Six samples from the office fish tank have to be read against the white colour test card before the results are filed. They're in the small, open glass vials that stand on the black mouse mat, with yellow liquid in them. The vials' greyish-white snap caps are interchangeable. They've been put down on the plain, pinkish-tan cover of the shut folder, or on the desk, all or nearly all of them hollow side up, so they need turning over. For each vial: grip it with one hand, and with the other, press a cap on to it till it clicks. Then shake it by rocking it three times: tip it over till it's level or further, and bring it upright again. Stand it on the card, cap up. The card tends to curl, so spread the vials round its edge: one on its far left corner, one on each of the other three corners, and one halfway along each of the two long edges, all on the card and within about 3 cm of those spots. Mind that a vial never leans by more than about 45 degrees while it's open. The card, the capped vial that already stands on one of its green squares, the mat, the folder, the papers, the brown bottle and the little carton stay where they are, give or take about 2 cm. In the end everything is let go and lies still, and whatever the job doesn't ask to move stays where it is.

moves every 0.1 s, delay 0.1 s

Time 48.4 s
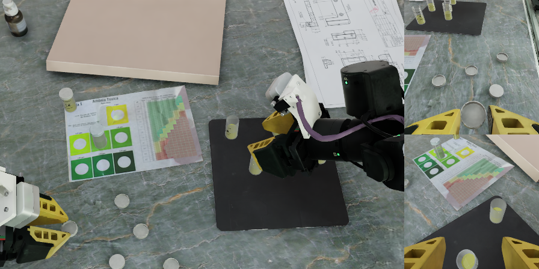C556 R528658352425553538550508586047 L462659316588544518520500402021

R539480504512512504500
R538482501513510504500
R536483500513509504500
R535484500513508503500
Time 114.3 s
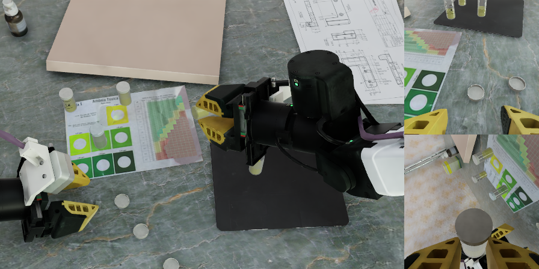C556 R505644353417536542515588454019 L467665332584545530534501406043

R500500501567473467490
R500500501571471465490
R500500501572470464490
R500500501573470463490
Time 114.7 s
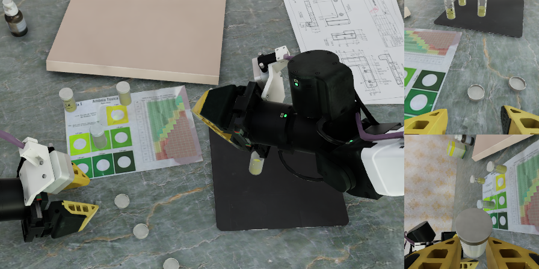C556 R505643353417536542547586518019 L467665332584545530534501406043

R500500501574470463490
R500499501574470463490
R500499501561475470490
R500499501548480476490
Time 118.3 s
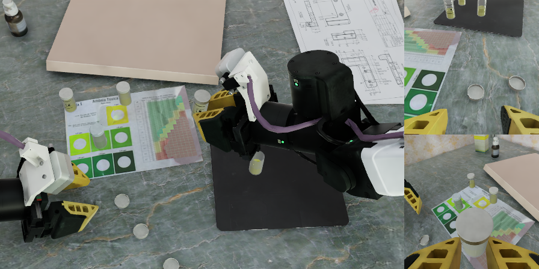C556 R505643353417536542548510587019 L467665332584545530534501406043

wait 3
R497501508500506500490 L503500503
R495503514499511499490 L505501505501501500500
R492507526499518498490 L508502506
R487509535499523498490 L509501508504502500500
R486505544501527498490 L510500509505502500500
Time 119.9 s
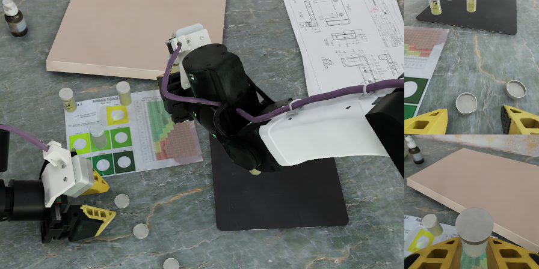C556 R495653379457543579589504546019 L473670332586545523527497404043

R505537520497530495490 L510500510504502500500
R508531511498524496490 L508498509504501501500
R508527507498516497490 L506499509505500500500
R508523506499511498490 L503501509505499500500
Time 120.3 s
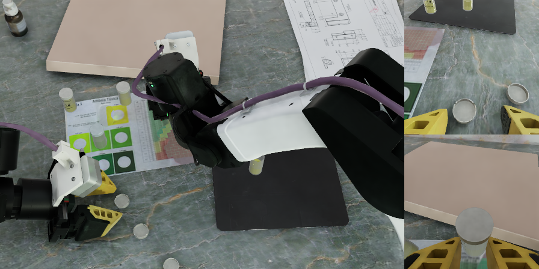C556 R494663386481546587598501521019 L476672332587545520524496403043

R504521506500507498490 L503502509505499500500
R502521506500505498490 L502502508504499501500
R500515506501504500490 L502501507504499501500
R499510507502504501490 L502501506504499501500
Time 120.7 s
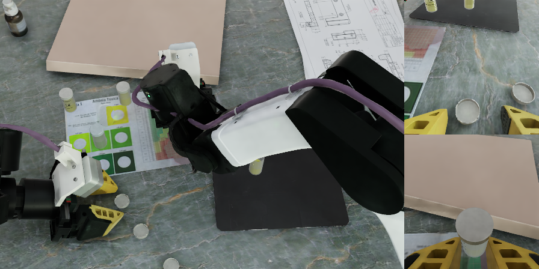C556 R496670386486548586599498517019 L476673333587545520525496403043

R498507508503504502490 L502501506504500500500
R498507508503504502490 L502502505504500500500
R498508507502504502490 L502502505504500500500
R499508507502503502490 L503501505504500500500
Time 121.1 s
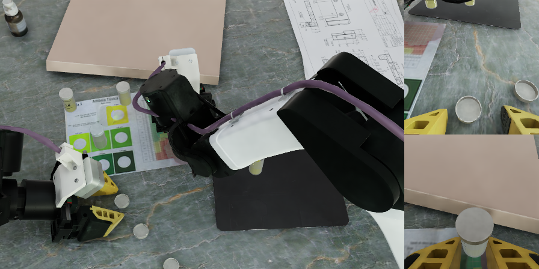C556 R496673386486549586599498517019 L476675333587546520525496403043

R499505507503503502490 L502500504504500500500
R498503507503503502490 L502500503503499501500
R498502506502503502490 L502500503
R499503506502503501490 L502500503
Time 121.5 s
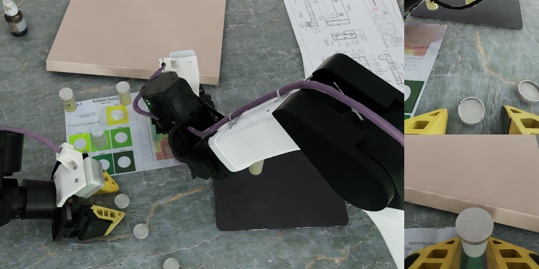C556 R495673386486548587599499517019 L476675334587545521524498403043

R500503506502503501490 L502500502
R499503506502503501490 L501500502
R500502505501503501490
R500499504
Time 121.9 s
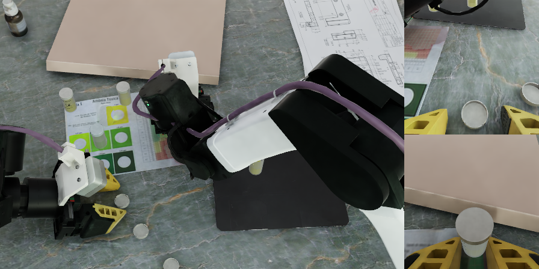C556 R495674387487547587599499516019 L476674335586545522525500403043

hold
L500501498
hold
R500502499
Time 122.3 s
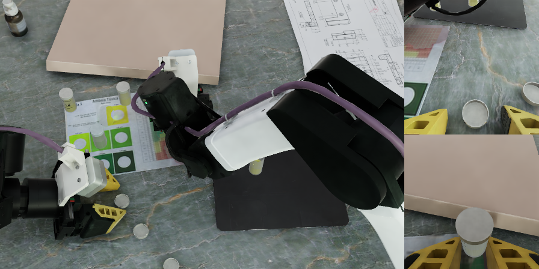C556 R495674388488546588599500514019 L476675335586545523525500403043

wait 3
R501500499500500499514 L501499499500501499493
R501499499500500499508 L502499500500501499493
R501497499500500499521 L502499500500501500489
R501496500500500499512 L502498500500500499493
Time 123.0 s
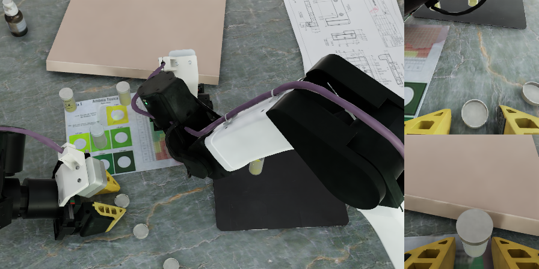C556 R495674388488546588599500513032 L476675335586545522525500403035

R501489499500500499507 L501498501500500499467
R501483499 L500498501500500500471
R501469496499499499507 L500498501501500500480
R501454493500498500507 L500498501501500500480
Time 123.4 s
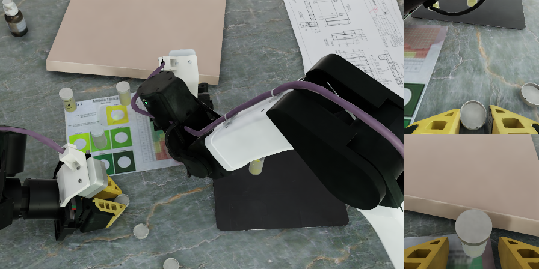C556 R495674388489547588599499513042 L477675334586545522525500403022

R500454494 L500498501500500500480
R500447489502495502500
R503451483500492500500
R505458478498490498500
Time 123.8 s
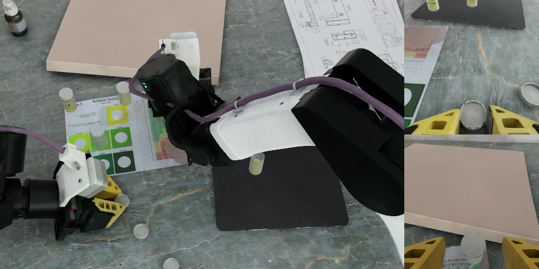C556 R495662388488544589599501513047 L477675334586545522525500403022

R511466469498487497500 L500492501
R517475462497484496500 L500486501
R517487464497485495500 L500485501
R519491465498485497500 L500479502
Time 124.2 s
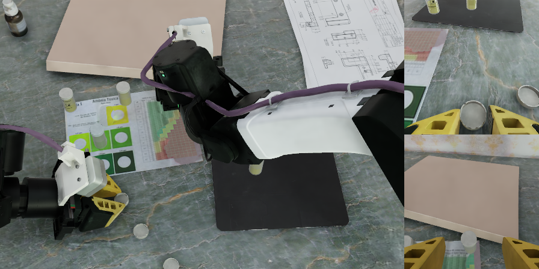C556 R499651381481544588598501521047 L477672334586545522525500403022

R523494464498484498500 L500474501
R526496463499484498500 L500470501
R526491466501484501500 L500475501
R526488469503484503500 L500483498496500500490
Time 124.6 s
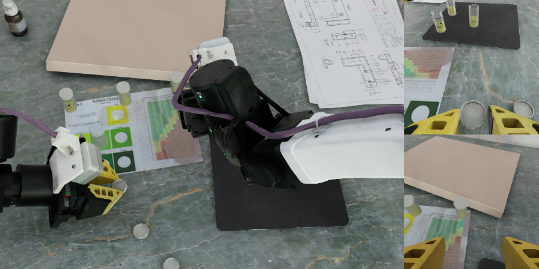C556 R508652370473549583595498532047 L477663335587544524525504403022

R524489470503484503500 L499489497495500501490
R523492469503484503500 L499492498497500500490
R523493467504483503500 L500494501
R522496467503484503500 L500496502
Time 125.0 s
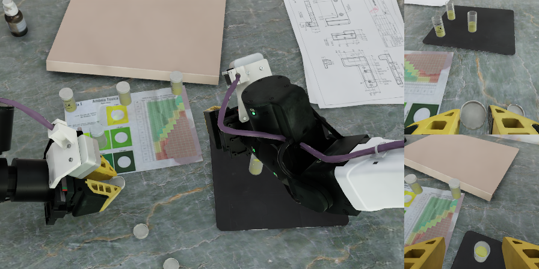C556 R518652361464549579591499542047 L477661334586545523525501403022

R522500467503483503500 L500496502
R520502467504482503500 L500496503
R519505468504482503500 L500496503
R514506470504483503500 L501495504
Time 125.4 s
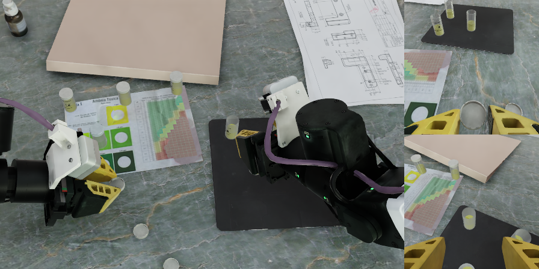C556 R527653354458549576587499549047 L477661334586545522525500403022

R508503475504484503500 L500496503
R505502478504485503500 L500497502
R503500481504486503500
R502500482504487503500
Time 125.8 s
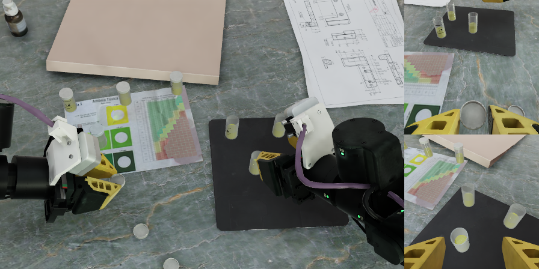C556 R534658347450550571582500557047 L477660335586545522525500403022

R500498484504488503500
R499498485504489503500
R499498485505489503500
R500499485505489503500
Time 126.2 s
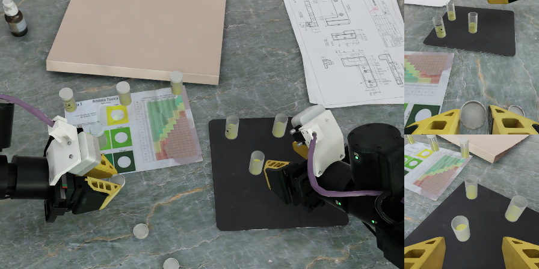C556 R535659345446550568579501562047 L477660335586545522525500403022

R501499485504489503500
R500496487504489503500
R497494488505490503500
R496496488504491502500
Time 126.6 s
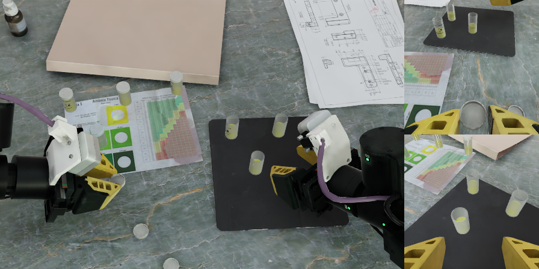C556 R537660344443549566576501565047 L477660335587545522525500403022

R495497488504493502500
R496497489503494502500
R497497490503494502500
R497497490503494502500
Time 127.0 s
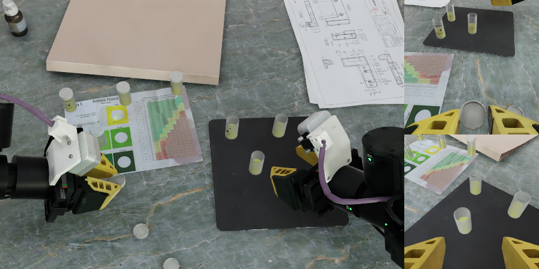C556 R537660343441548565574501567047 L477660335587545522525500403022

R497497492503495502500
R498497496502497501500
R499497499
hold
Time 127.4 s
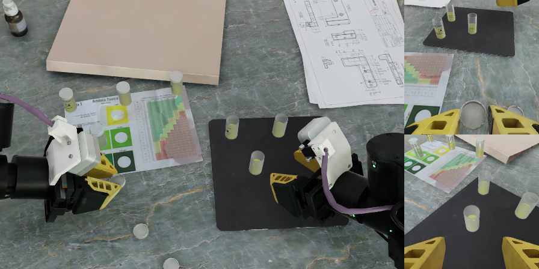C556 R536659341437546563571501570047 L477660335587545522525500403022

hold
hold
hold
R496499506503501501500
R492497513506501503500
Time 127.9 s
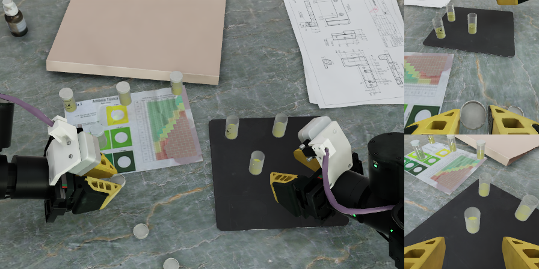C556 R536659341437545563571500571047 L477660335587545522525500403022

R489503514505500502500
R489506514504501502500
R487505514504501502500
R485504514504500502500
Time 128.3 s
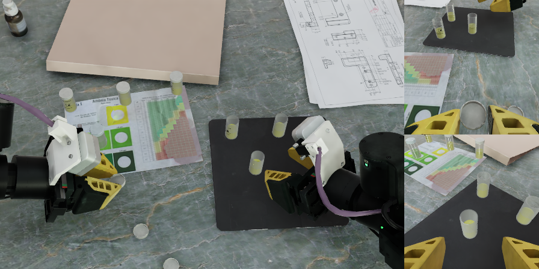C556 R534663344436544563570500571047 L477660335587545522525500403022

R485504515504500502500
R484502517504501502500
R484502517504501502500
R485502515503501501500
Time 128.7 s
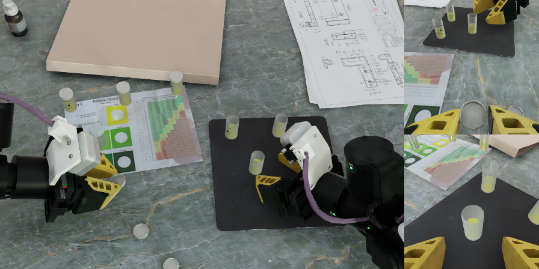C556 R531668345435545561569500572047 L477660335587545522525500403022

R488504513501501501500
R490502511
R492503510
R494504507
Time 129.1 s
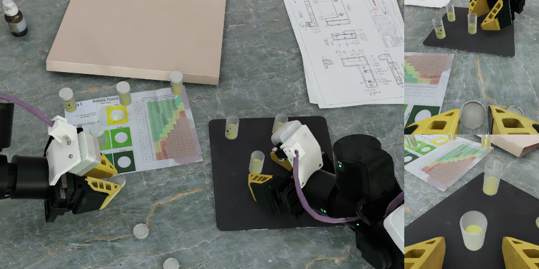C556 R529670347435546561568500573047 L477660335587545522525500403022

R494505507
R494503507
R494503506
R494504506
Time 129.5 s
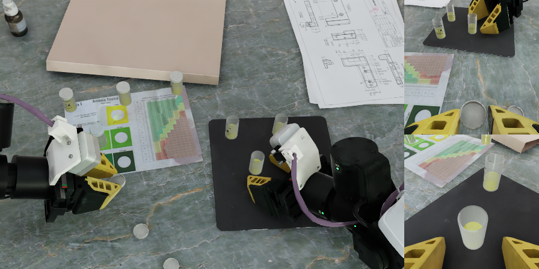C556 R529673347435546561568500573047 L477660335587545522525500403022

R494504506
R495503505
R495500505
R495499505
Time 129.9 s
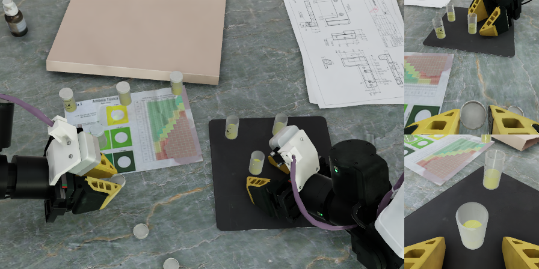C556 R529674348435545561568499573047 L477660335587545522525500403022

R495501504
R495502504
R496501504
R498500504
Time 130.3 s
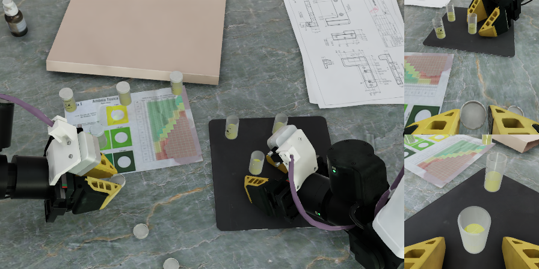C556 R528674348435544561568500573047 L477660335587545522525500403022

R499499502
R500500501
hold
hold
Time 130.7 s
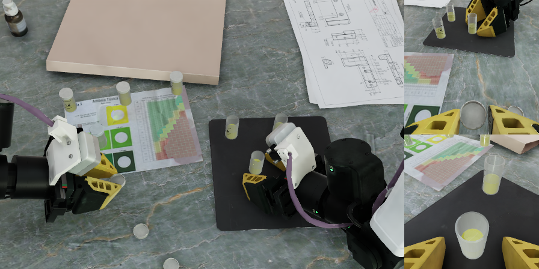C556 R527674349435544562569500572047 L477660335587545522525500403022

hold
R500501500500500499491 L502491503497500500490
R501502499500500499491 L504481506494501499490
R501502499500500499487 L507470511487501496490
R500502499500500500492 L510468511480502495490
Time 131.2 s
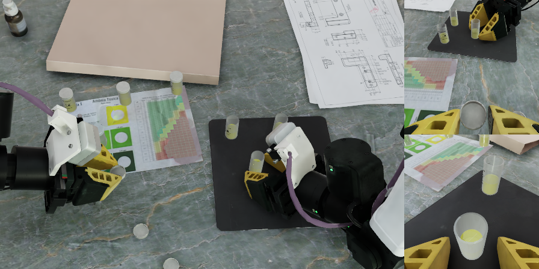C556 R527674349436544563570500572037 L478655338587544522525500403022

R500501499500500500488 L511472508473502494490
R500501499500500500491 L512480506468503494490
R500500499500500500473 L512487503464503494490
R501500499500500500478 L513489502463503494490
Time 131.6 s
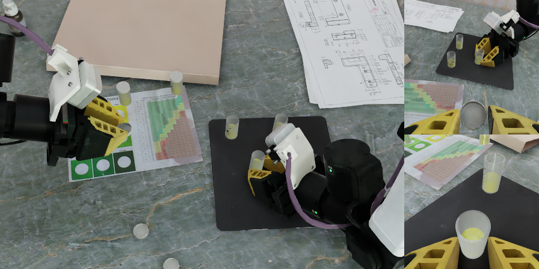C556 R527674349436544562570500572021 L481641346590541515523485404022

R501500499500500500481 L513488502464503494490
R501500499500500500482 L513487502465503494490
R501498499500500500482 L513488504465502494490
R501496499 L513489504464502494490
